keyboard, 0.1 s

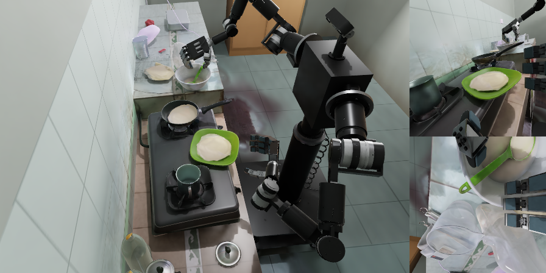R -39 991 1634, 20 84 50, 94 -1 -34, 66, tips -112 -56 137, -124 -131 138, -99 -150 138, -75 -169 130. L 206 1040 876, -94 27 20, 12 -30 95, 114, tips -110 42 144, -162 175 129, -134 194 130, -107 213 121. Camera 1310, 0 71 71, 100 0 0

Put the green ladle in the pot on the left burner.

R> f4 w1 x11 thumb 0 -3 -2 index 7 9 -1 middle 7 9 -1 ring 6 9 -1
